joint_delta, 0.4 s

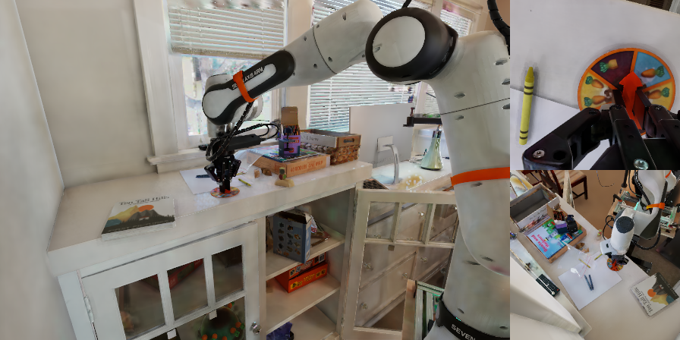R joints -7 19 5 -96 -2 116 8, 652 -30 405, 0 1 -100, 19 98 1, 17. Camera 129 540 697, 55 -78 -29, -82 -57 -2

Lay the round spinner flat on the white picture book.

R511497503543500454511483
